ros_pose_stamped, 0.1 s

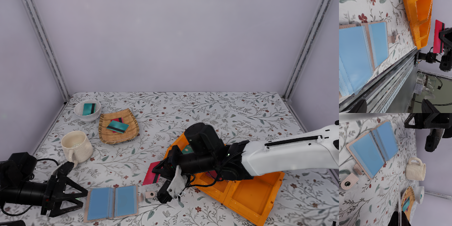R 201 54 134, 13 86 -49, 18 47 87, 0. L 129 265 97, 12 -90 -43, 4 -43 90, 63. Camera -165 -3 668, 76 3 -65, 3 -100 -2
right_pose: {position: {x: 0.2007, y: 0.0536, z: 0.1339}, orientation: {x: 0.112, y: 0.856, z: 0.505, w: 0.008}}
right_gripper: {position: 0.0003}
left_pose: {position: {x: 0.1290, y: 0.2654, z: 0.0975}, orientation: {x: 0.844, y: 0.050, z: 0.038, w: 0.533}}
left_gripper: {position: 0.0632}

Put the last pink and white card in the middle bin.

right_pose: {position: {x: 0.2184, y: 0.0125, z: 0.1325}, orientation: {x: 0.157, y: 0.886, z: 0.435, w: 0.021}}
right_gripper: {position: 0.0000}
left_pose: {position: {x: 0.1373, y: 0.2669, z: 0.0815}, orientation: {x: 0.876, y: 0.109, z: 0.037, w: 0.469}}
left_gripper: {position: 0.0701}
